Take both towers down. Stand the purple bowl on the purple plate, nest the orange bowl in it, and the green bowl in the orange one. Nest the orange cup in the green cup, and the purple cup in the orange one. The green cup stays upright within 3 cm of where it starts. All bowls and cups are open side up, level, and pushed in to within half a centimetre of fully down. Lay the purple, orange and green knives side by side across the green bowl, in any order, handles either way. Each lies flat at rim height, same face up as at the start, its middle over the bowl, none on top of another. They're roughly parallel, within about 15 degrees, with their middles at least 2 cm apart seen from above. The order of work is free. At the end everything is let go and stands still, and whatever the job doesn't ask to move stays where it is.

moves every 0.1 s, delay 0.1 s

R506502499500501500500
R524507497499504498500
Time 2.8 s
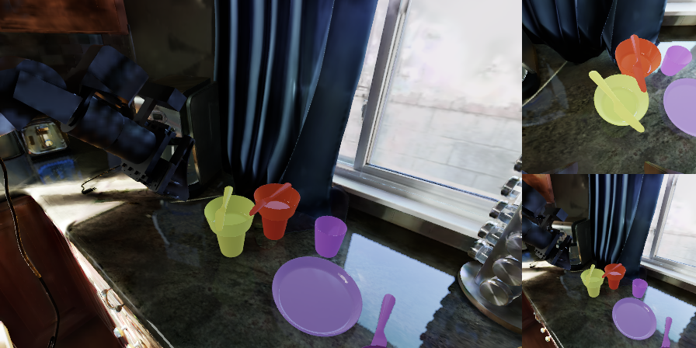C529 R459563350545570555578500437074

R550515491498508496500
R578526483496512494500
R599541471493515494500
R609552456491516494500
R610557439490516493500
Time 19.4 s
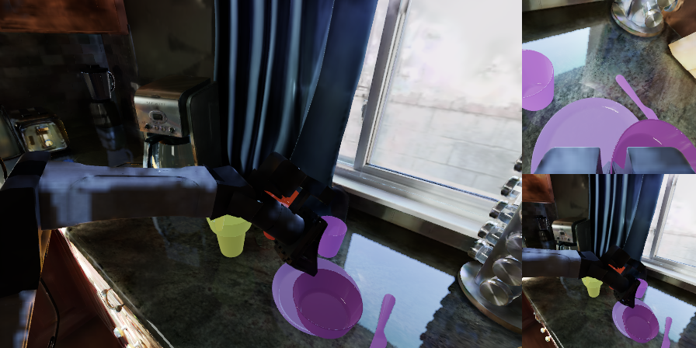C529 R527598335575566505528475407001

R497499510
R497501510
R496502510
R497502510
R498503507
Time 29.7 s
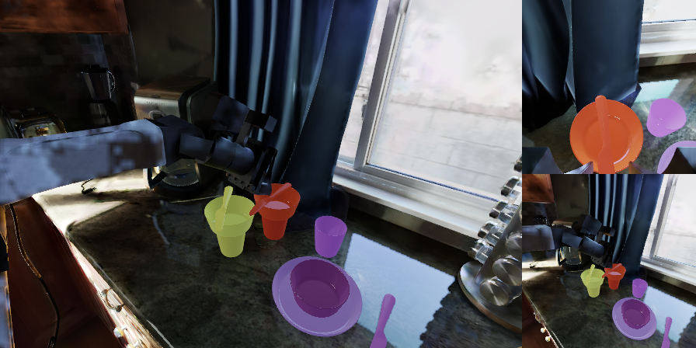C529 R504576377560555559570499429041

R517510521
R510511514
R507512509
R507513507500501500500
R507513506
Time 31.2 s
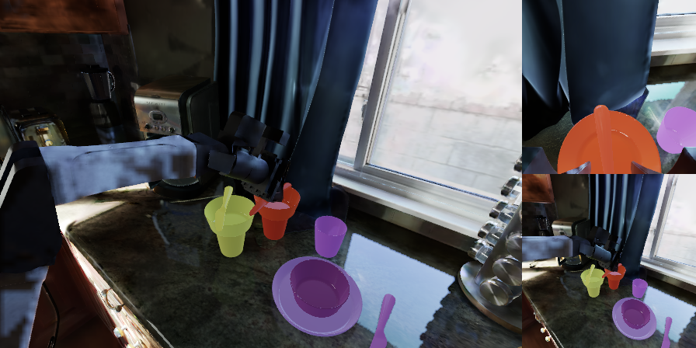C529 R509585383559555559571499429045

R503505502
R502506502
R502506502
R501506501
R501505500
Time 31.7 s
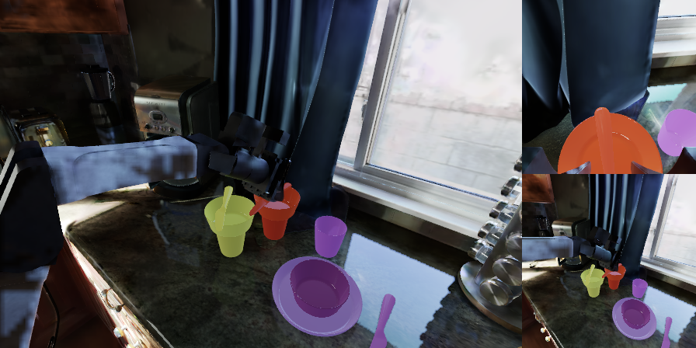C529 R510586384559555559571499430045

R500502499
hold
hold
R500498499500501501460
R500498499500500501460
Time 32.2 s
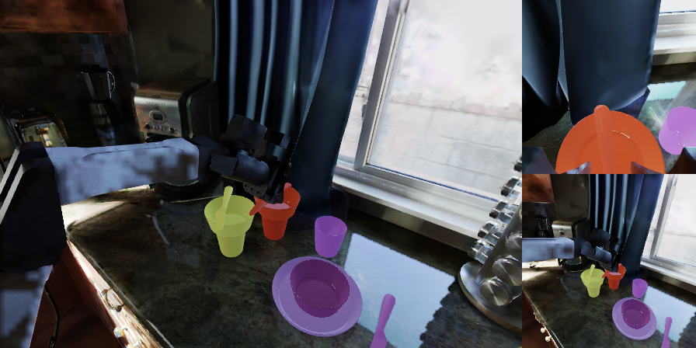C529 R510587384559555559571500429031

R500498500500500500469
R500498500500500500487
R500498500500500500488
R500498499500500500488
R500498500
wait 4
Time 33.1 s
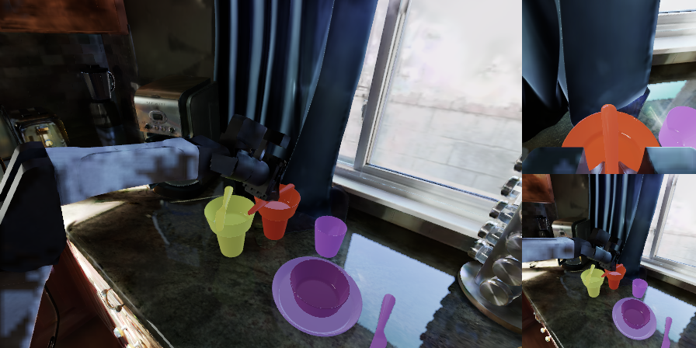C529 R510587384559555559570500429013

R499483499501500499490
R498469498503500497490
R495454496504498496490
R491446493504495495490
R481457487502487497490
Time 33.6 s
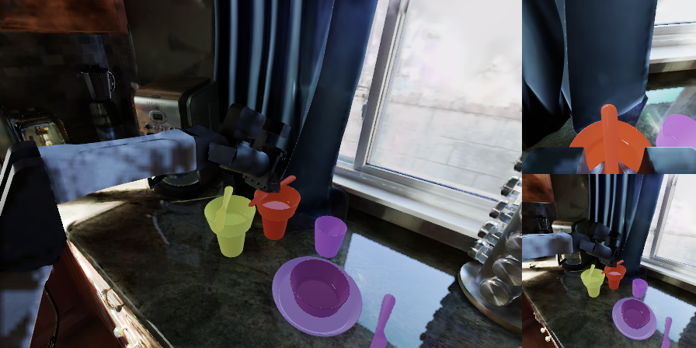C529 R510578384560552560571500429013

R472469483501480497490
R465482479499474499490
R463492476498472499490
R464501479498471500490
R463507482497470501490
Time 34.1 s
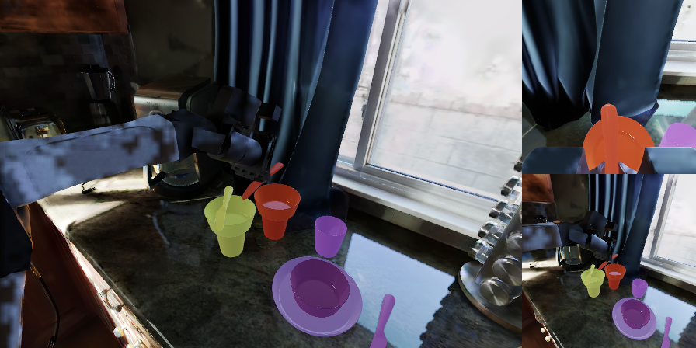C529 R501572379544552573586499449013

R470504488498476501490
R472504489499478501490
R474503489500480500490
R475503487500482500490
R478501487501484500490
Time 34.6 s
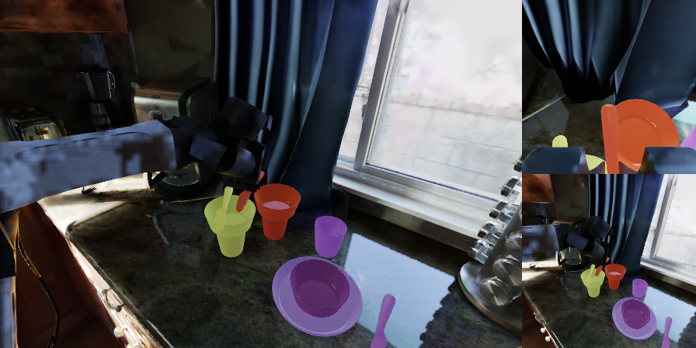C529 R494576376525555579595501469013

R480497488501486499490
R481495489502487499490
R482494490502488499490
R482494489502489499490
R483495489502490499490
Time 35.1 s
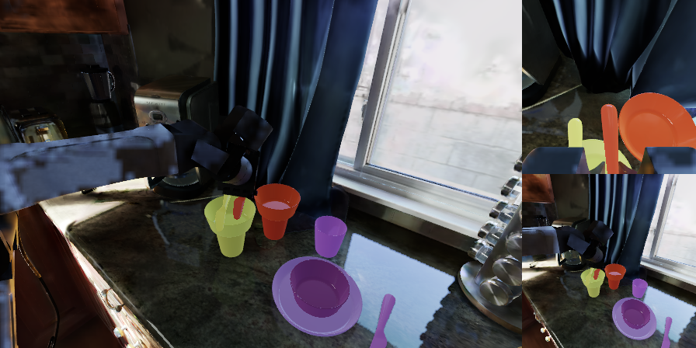C529 R490578374513556582598502483013

R485494490502492499490
R488493491502494499490
R491492493502496498490
R492491493502497498490
R493491493503498498490
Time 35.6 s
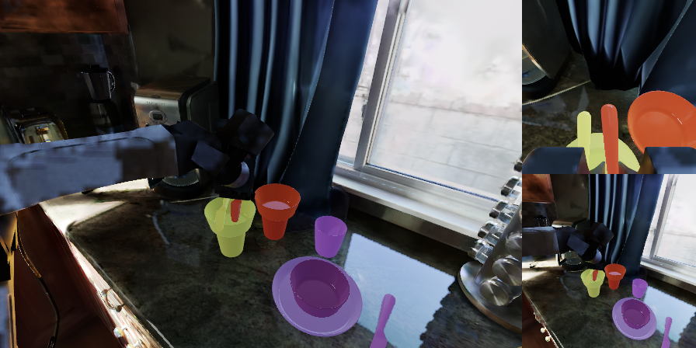C529 R488579373508557582599503489013

R493491493503498498490
R495491495503498498490
R499492498502499498490
R500497500
hold
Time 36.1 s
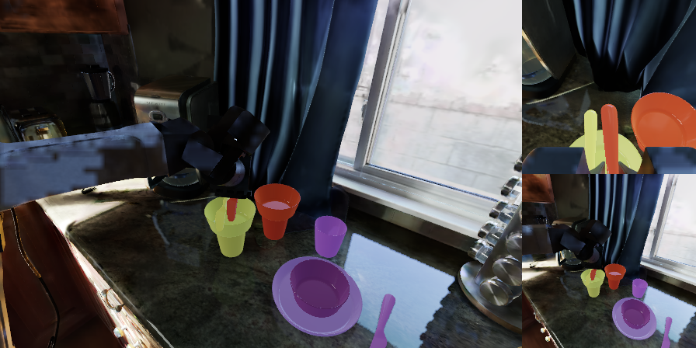C529 R486577371507555584600502491013

R501502501
R501502501
R501502501
R501501501
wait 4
R499506508
R497510514500499500490
R497512514
R498514512
R501516508
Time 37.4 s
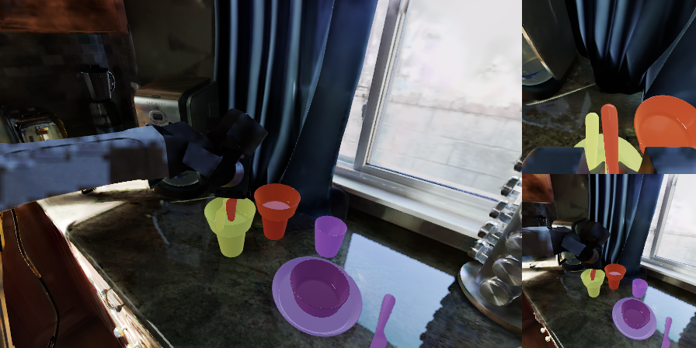C529 R485578374506553584600501493013

R503518505
R503515504
R503512503
R503511503
R503513502
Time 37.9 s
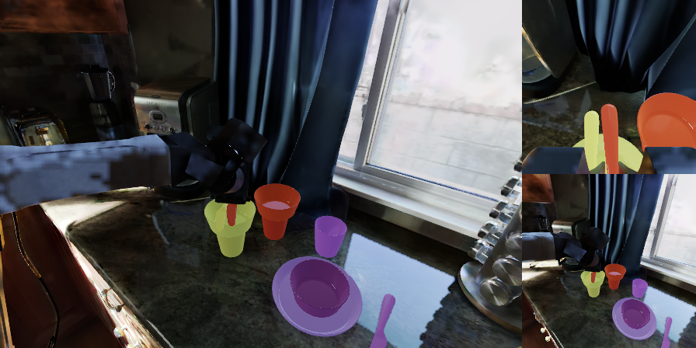C529 R485582375506553584600501492013

R502514501
R502511501
R502508501
R502504502
R502504501
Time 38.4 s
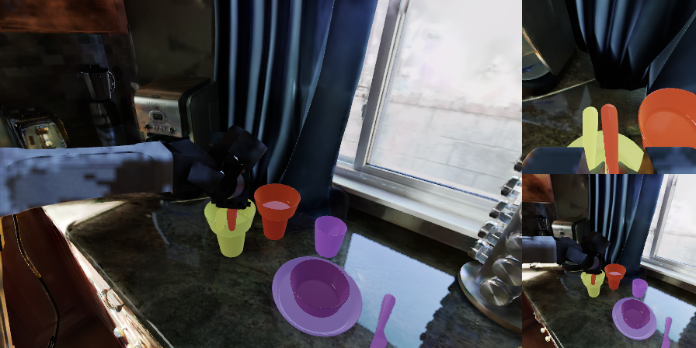C529 R485585375506554584600501492013

R502504501
R501504501
R501504501
R501504501499500501514
R500504501499500501509
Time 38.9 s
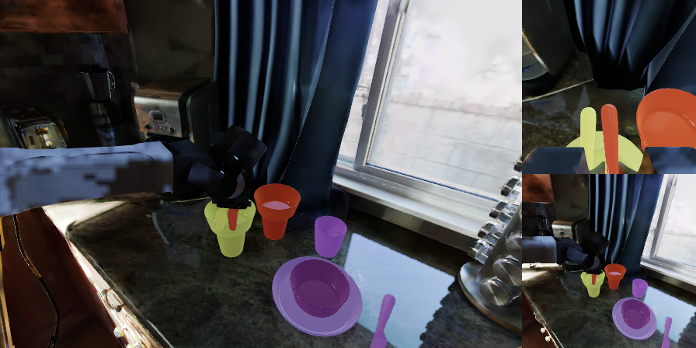C529 R486585375507554584600501492013

R500503501499500501508
R500503501499500501495
R500503501
R500503501
hold
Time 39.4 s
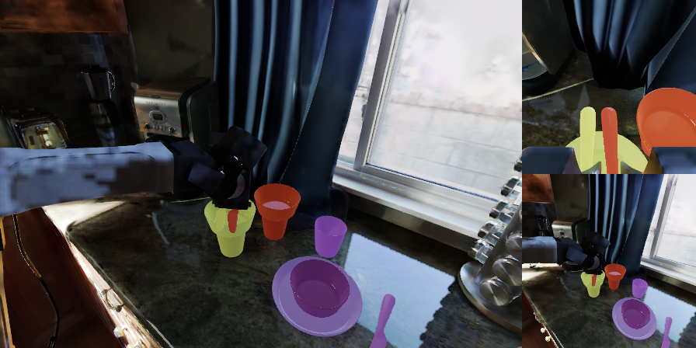C529 R486586375506554584600501492021

hold
hold
R500498500
R500498500
R500498500
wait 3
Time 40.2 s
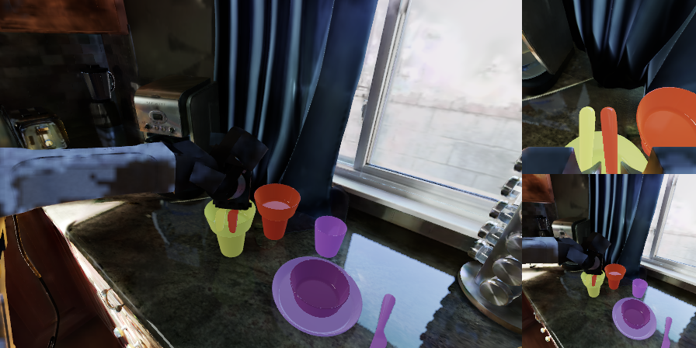C529 R486586375506554584600501491021

hold
hold
R498485499501500499500
R497470498502500497500
R499454497503502497500
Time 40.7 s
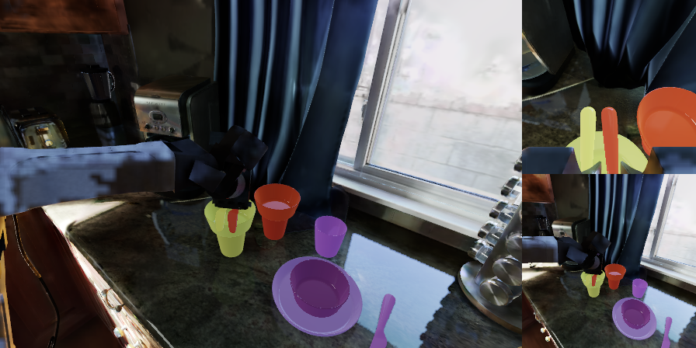C529 R486584375506554584600501491021

R500446495503505498500
R504460492502512502500
R508479490502518506500
R512503488500523510506
R517510488501526510506
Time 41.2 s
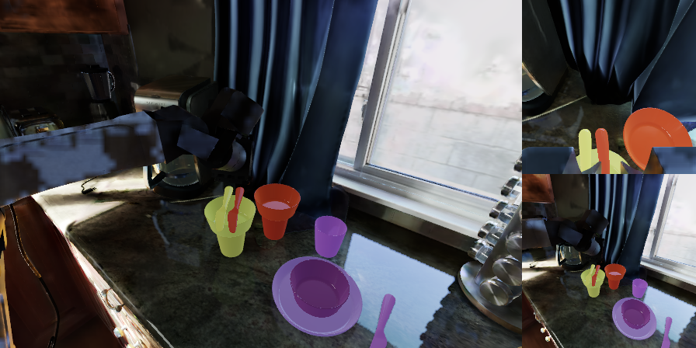C529 R489571375517552583598503478023

R520508488502527508506
R522501489504528505500
R524493489505529502500
R524490489506529501500
R523488489506529501507
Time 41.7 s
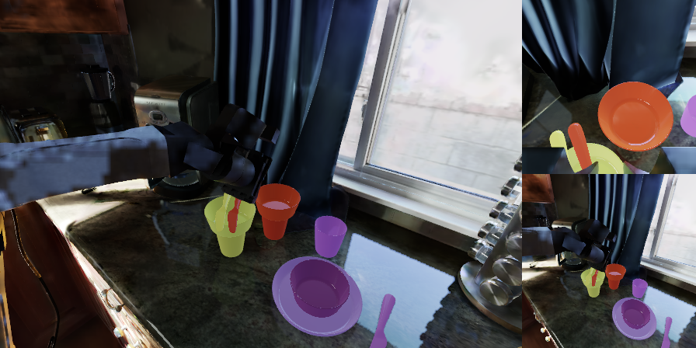C529 R495579372534558574586514451028

R521488489506529501507
R520488489506529501506
R519490489506528501500
R514491491505521500500
R513492491505519500500
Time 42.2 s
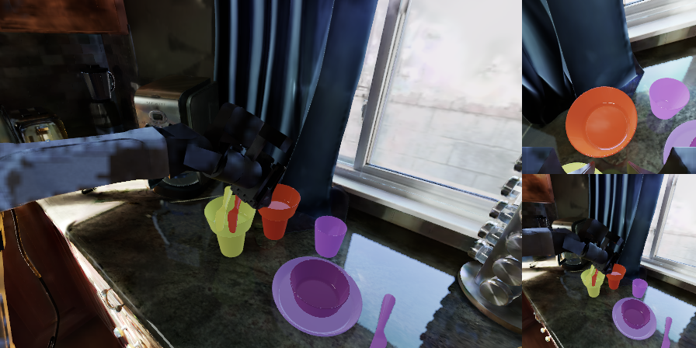C529 R503579368555559559562519424036

R512493493504517500500
R512494494504516500500
R510494496504513499500
R511494496503513500506
R512495496503513500506
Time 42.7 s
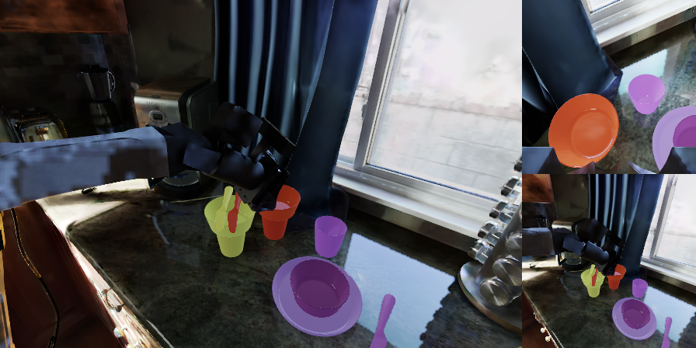C529 R506579366563559550547522414038

R513496496503514500500
R508499496502510501500
R505501498501506501500
R502500499501503500500
hold
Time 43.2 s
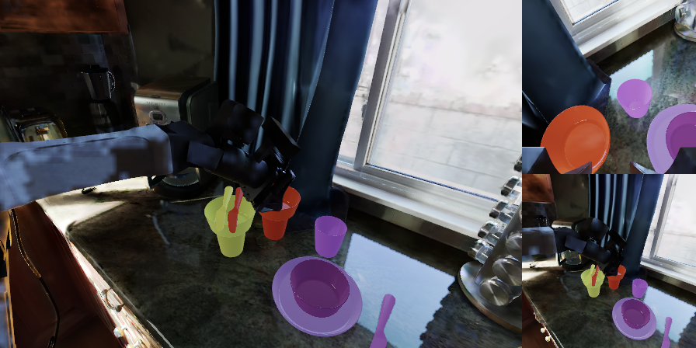C529 R509578365569558544537524410042

hold
hold
R509502505
R517505510
R525507515
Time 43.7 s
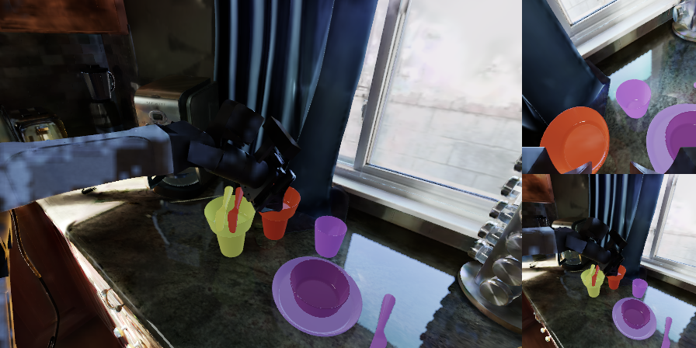C529 R510578365569558543537524410042

R526509515
R519507510
R512508506
R507508504
R507508504
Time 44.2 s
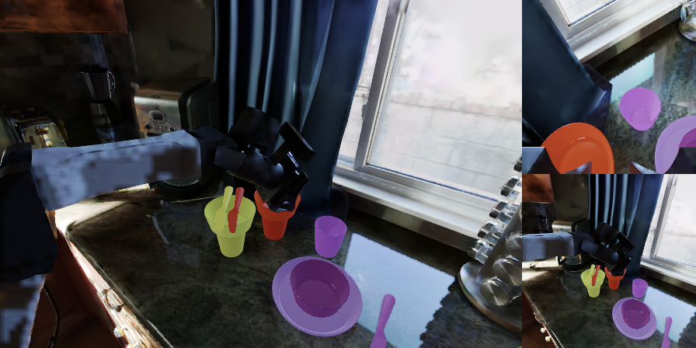C529 R517582371568559543536524410042

R507507503
R506508504
R505509503
R504512503
R502515503
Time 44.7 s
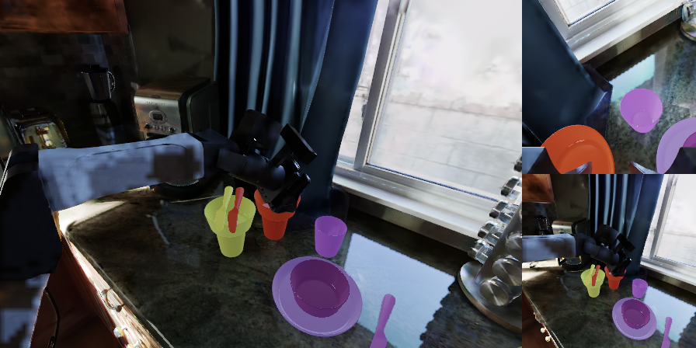C529 R518584372569558543537524410042

R502516503
R502512503
R502508503
R503505503
R502504502
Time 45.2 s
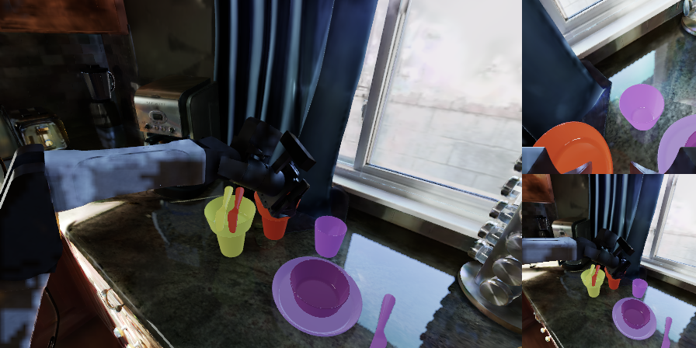C529 R518587372569558543536524410042

R502505502
R502505502
R501505501
R501504501
R500503500
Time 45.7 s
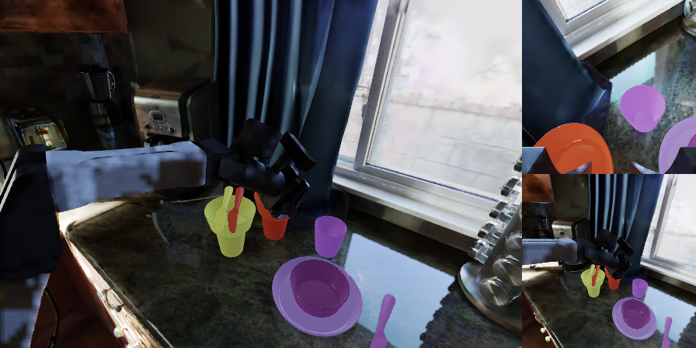C529 R518588372569558543537524410042

hold
R500501500499500501460
R500500500499500501460
R500500500499500500472
R500497500500500500493
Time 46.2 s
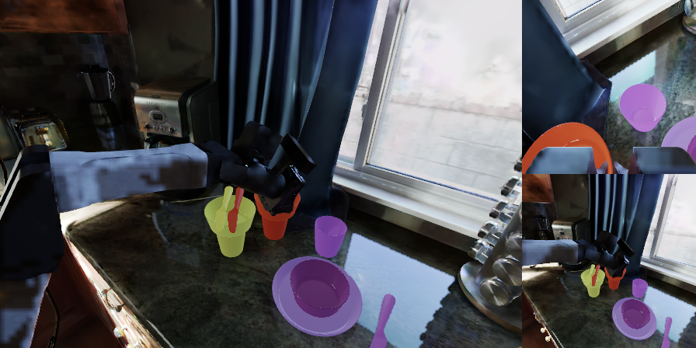C529 R518589373569558543536524410001

R499497500
R499497500
R499497500
R499497500
R499497500
R500497499
R500497499
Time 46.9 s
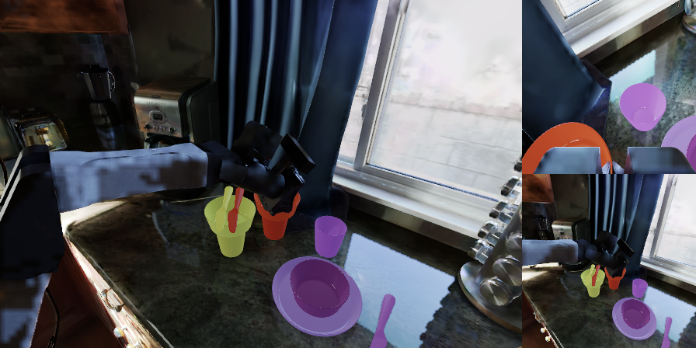C529 R518589373569558543536524410001

R501497499
R501497500
R501497500
R501498500
hold
hold
